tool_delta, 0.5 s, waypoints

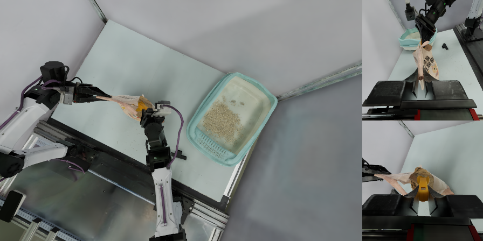R -150 674 120, -31 39 87, 83 55 5, 21. L -311 640 170, 96 5 -28, -28 32 -91, 10. Camera 907, 1 99 11, 100 -1 0

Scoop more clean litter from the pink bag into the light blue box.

R468485465507519484479 L511559497505501525490
